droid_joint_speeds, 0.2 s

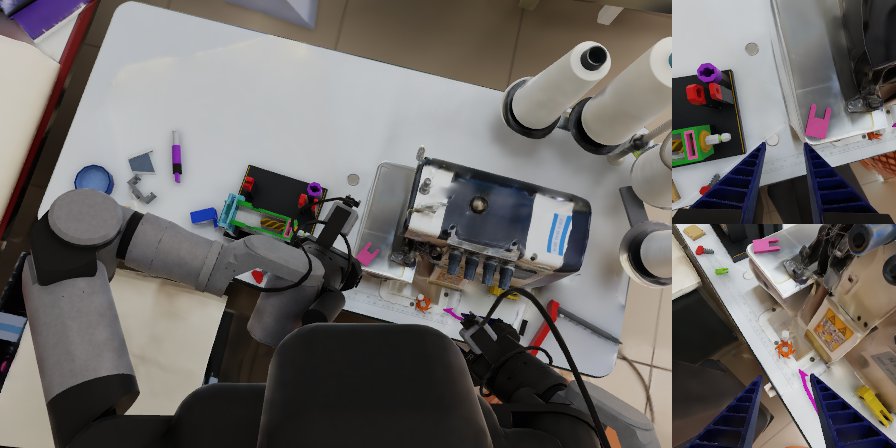R joints 41 -75 26 -138 7 14 -56, 153 -213 109, 51 47 -72, 68 -74 0, 49. L joints -76 40 -91 -127 35 71 0, 282 -8 137, 36 -28 -89, -48 -87 8, 40. Camera 145 -1 1159, 18 0 -98, 0 -100 0

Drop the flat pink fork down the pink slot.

[0.00, 0.00, 0.00, 0.00, 0.00, 0.00, 0.00, 0.51, -0.02, -0.11, -0.06, -0.02, -0.13, 0.06, 0.02, 0.62]
